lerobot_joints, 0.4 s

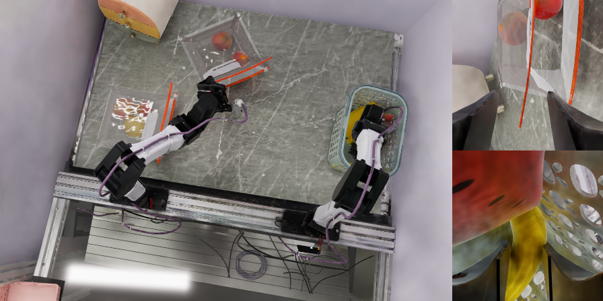R joints -16 103 63 -46 28 12, 256 -457 32, -7 -47 -88, -47 -76 45, 35. L joints -36 92 50 16 -17 54, 404 104 143, 87 -27 -42, -49 -35 -80, 53. Camera -52 -11 1371, 19 3 -98, 17 -99 0
{"right_j1.pos": -16.3, "right_j2.pos": 103.4, "right_j3.pos": 63.1, "right_j4.pos": -45.6, "right_j5.pos": 28.1, "right_j6.pos": 12.1, "right_grip.pos": 38, "left_j1.pos": -36.2, "left_j2.pos": 91.5, "left_j3.pos": 49.7, "left_j4.pos": 15.8, "left_j5.pos": -17.4, "left_j6.pos": 53.7, "left_grip.pos": 58}

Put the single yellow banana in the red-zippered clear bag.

{"right_j1.pos": -17.5, "right_j2.pos": 96.7, "right_j3.pos": 67.7, "right_j4.pos": -50.3, "right_j5.pos": 21.0, "right_j6.pos": 5.6, "right_grip.pos": 25, "left_j1.pos": -32.7, "left_j2.pos": 96.0, "left_j3.pos": 48.9, "left_j4.pos": 21.5, "left_j5.pos": -15.0, "left_j6.pos": 55.5, "left_grip.pos": 54}
